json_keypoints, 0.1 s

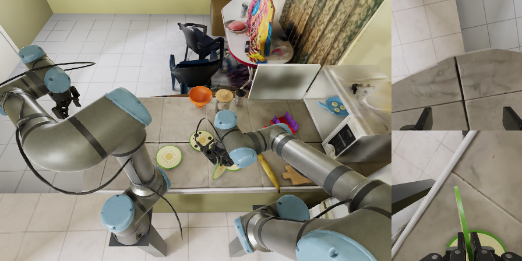R 240 -83 124, -3 -4 -100, 79 61 -5, 10. L 430 581 242, 0 0 -100, 99 -17 0, 79. Camera -191 47 997, 57 -2 -82, -1 -100 1
{"right": {"points": [243.7, -78.3, 243.4, 227.9, -91.6, 124.2, 251.7, -73.6, 122.8]}, "left": {"points": [429.7, 581.0, 361.9, 479.1, 572.8, 242.1, 381.1, 589.6, 241.8]}}

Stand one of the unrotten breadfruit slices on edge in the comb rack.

{"right": {"points": [241.8, -81.6, 242.3, 226.0, -92.2, 122.9, 251.0, -76.6, 121.9]}, "left": {"points": [429.7, 581.1, 362.0, 479.2, 572.8, 242.2, 380.9, 589.7, 241.9]}}
